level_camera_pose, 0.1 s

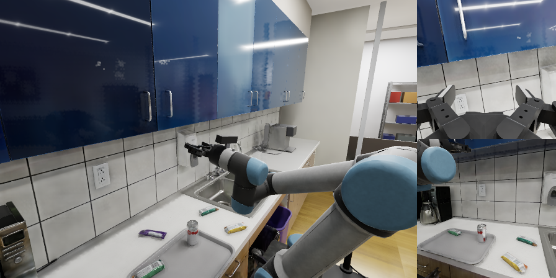R -52 207 792, -72 -13 69, 67 16 73, 85. Camera 727, 0 23 97, 100 0 0
R487552448428487569567516573085

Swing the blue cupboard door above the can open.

R483545449429461559561508579085
